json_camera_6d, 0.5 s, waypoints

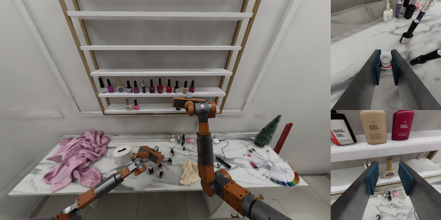R 137 -62 675, 15 -22 96, 99 9 -13, 34. L -52 329 828, 38 27 89, 85 29 -45, 15. Base. Camera 811, 0 -84 -55
{"right": {"position": [0.137, -0.062, 0.675], "rotation": [0.062, -0.971, -0.229, 0.987, 0.094, -0.132], "gripper": 0.034}, "left": {"position": [-0.052, 0.329, 0.828], "rotation": [0.372, -0.921, 0.117, 0.847, 0.285, -0.448], "gripper": 0.015}, "base": [0.000, 0.000, 0.000]}

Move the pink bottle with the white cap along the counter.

{"right": {"position": [0.138, -0.062, 0.675], "rotation": [0.061, -0.972, -0.229, 0.987, 0.093, -0.132], "gripper": 0.034}, "left": {"position": [-0.052, 0.333, 0.843], "rotation": [0.408, -0.908, 0.099, 0.823, 0.318, -0.471], "gripper": 0.034}, "base": [0.000, 0.000, 0.000]}
